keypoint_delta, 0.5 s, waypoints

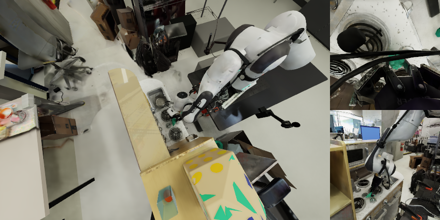R 82 877 145, -9 94 -34, 97 1 -22, 41. Camera 986, -1 96 27, 100 1 0

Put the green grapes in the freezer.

R509470505539501493462500510
